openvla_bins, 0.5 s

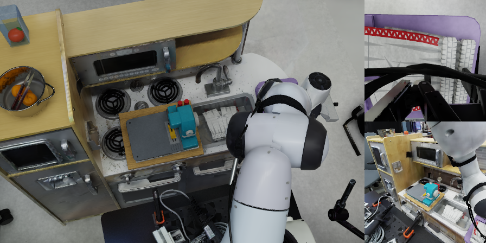R 396 28 1556, 0 42 91, 18 89 -42, 42. Camera 1462, 0 -42 -91

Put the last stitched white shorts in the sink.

128 128 128 128 128 127 1
